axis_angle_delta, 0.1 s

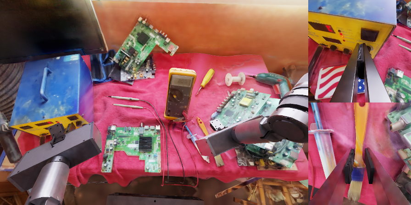R 421 -190 15, 16 8 -98, 41 -91 -1, 17. L 419 256 108, 66 39 -64, 50 -87 -1, 0. Camera 294 -10 529, 46 4 -89, 4 -100 -2

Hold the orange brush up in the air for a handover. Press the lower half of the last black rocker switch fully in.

right position: 0.0 0.0 0.0; gripper: 0.0
left position: 1.0 0.0 0.0; rotation: 0.90 0.43 0.05 0.1
